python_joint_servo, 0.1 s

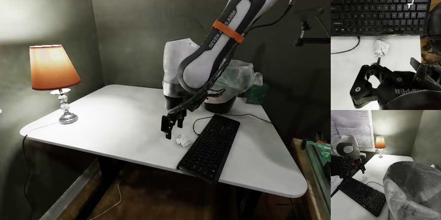R joints 1 25 1 -125 -3 151 10, 557 27 71, 0 -1 -100, 9 100 -1, 89. Camera 342 520 442, 41 -79 -45, -89 -47 1
arm.servo_j([0.023, 0.441, 0.023, -2.185, -0.050, 2.637, 0.170])
arm.gripper.move(0.089)

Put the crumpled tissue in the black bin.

arm.servo_j([-0.057, 0.419, 0.030, -2.276, -0.036, 2.710, 0.061])
